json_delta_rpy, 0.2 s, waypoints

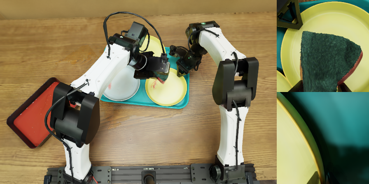R 413 -151 20, -26 28 -93, 59 -72 -38, 4. L 374 -30 122, -6 -59 -81, -97 24 -10, 31. Camera 66 35 788, 33 1 -94, -2 -100 -1

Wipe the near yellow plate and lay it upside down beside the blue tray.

{"right": {"position": {"x": 0.1, "y": -0.1, "z": 0.0}, "rotation": {"roll": -0.8, "pitch": -0.3, "yaw": 0.5}, "grip": 0.00}, "left": {"position": {"x": 4.3, "y": -2.2, "z": -7.0}, "rotation": {"roll": -0.5, "pitch": 0.5, "yaw": -1.0}, "grip": 0.00}}
